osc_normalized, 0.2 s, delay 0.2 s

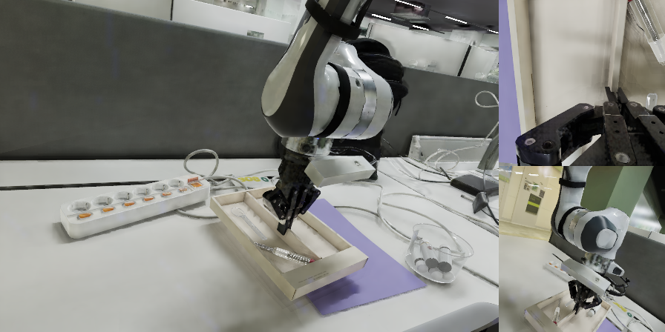R 485 -31 57, 0 -1 -100, -13 99 -1, 5. Camera 69 318 382, 80 -47 -37, -44 -88 17

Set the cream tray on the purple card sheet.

[-0.007, -0.154, 0.003, -0.003, -0.001, -0.039, 0.99]
